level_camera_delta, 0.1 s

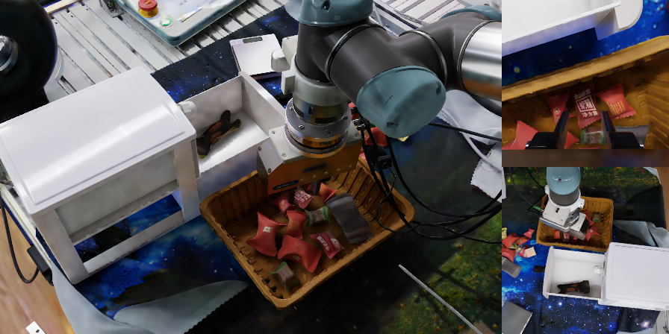R 93 690 480, 0 100 1, 95 -1 31, 36. Camera 724, 1 79 61, 100 -1 0

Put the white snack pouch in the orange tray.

R500500500500500500501
